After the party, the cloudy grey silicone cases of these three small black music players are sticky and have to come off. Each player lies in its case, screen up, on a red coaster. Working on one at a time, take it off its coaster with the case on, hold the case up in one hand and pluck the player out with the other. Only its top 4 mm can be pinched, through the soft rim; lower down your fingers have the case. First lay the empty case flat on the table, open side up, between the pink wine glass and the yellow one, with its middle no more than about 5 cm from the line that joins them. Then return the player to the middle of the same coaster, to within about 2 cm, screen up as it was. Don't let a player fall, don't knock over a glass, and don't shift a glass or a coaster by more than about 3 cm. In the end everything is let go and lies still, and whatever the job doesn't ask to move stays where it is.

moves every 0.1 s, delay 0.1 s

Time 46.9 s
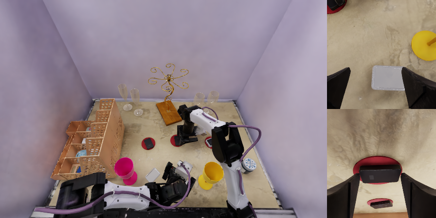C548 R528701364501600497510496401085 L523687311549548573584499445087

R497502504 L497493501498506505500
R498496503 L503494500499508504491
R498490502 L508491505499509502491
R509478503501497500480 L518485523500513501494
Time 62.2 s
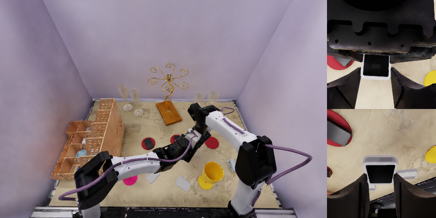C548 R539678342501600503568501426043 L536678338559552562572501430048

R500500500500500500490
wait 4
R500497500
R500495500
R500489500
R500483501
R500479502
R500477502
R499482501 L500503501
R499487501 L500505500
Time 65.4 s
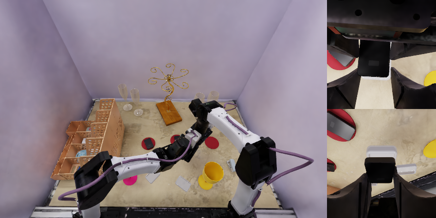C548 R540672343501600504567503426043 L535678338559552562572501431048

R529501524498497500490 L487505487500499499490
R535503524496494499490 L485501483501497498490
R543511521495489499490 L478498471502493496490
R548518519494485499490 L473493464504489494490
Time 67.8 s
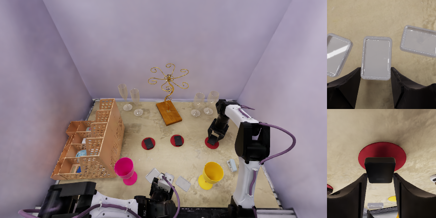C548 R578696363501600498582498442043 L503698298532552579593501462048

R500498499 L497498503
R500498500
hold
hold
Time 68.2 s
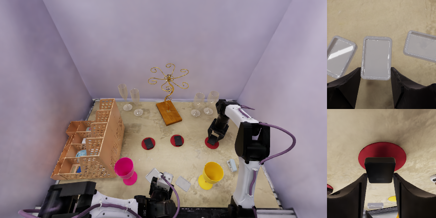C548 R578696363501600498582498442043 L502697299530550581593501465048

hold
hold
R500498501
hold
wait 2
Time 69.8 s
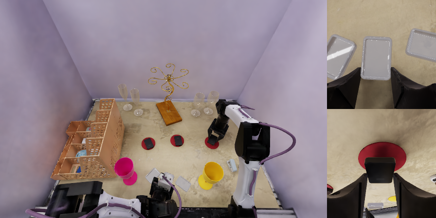C548 R578696363501600498582498442043 L502700300528550582594504465049

R501506499 L507498499499502498519
R501510497 L507495498499502498500
R501513496 L507484496499502497500
R502513496 L506472495499502497500
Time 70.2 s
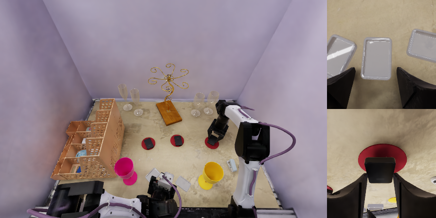C548 R578698362501600497582498442043 L502700300527551582594504466070

R502510498 L505457493499502498500
R502509499 L504444492499502497500
R501506498501500500522 L501450493
R501505498500499500521 L497463493
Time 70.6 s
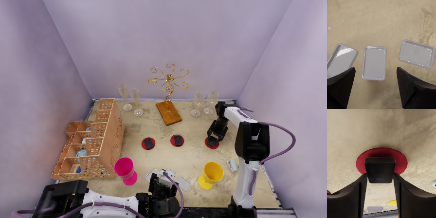C548 R578700362501600498582498442045 L505685300530549582594499466070

R501504497500499500518 L493484494499502504500
R501501499 L493495495499502505500
R501496498 L496498495499502503500
R501491498 L499496496
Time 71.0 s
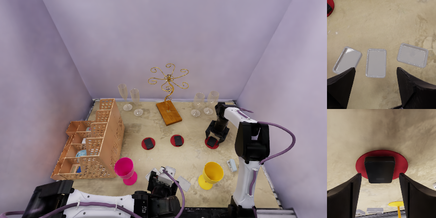C548 R578701362501600498582498442063 L503682300528551582594503466070

R501475497 L502495496
R501459498 L503494496
R501447499 L504494496
R501441500 L504494497
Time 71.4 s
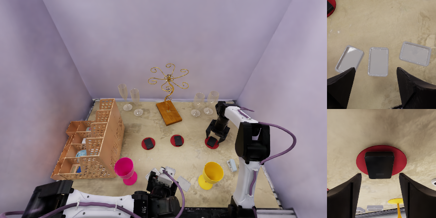C548 R578694363501600499582499442063 L503682299528551581594504465070

R501457495 L503496498
R501475491496500500500
R500491488495499500500 L500502499
R500496490495499500500 L500502499
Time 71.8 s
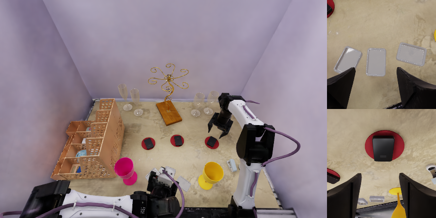C548 R578684364501600501582500442063 L503681299529551581594502465070

R501497495
R501497496
R501498498
hold
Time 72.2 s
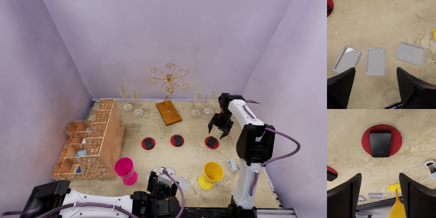C548 R578683362501600499582499442063 L504681299530551581593502464070

hold
hold
R500502501
R500503501
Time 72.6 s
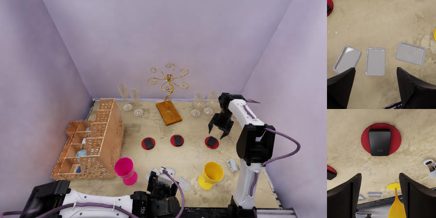C548 R578683362501600499582499443063 L504681299530551581593502464070

R500503501
R500503500
R500503500
R500503500
R501503500
R501503500
R500502500
hold
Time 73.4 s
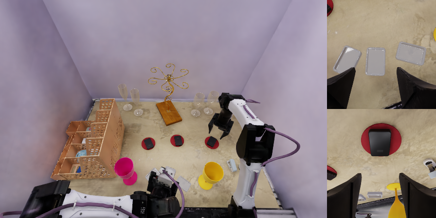C548 R578683362501600498582498443063 L504681299530551581593502464070

hold
hold
hold
hold
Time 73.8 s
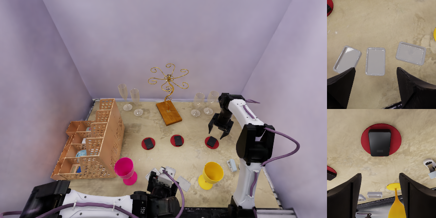C548 R578683362501600498582498443063 L504681299530551581593502464070

hold
hold
hold
hold
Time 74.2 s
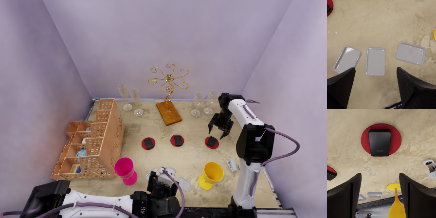C548 R578683362501600498582498443063 L504681299530551581593502464070

done
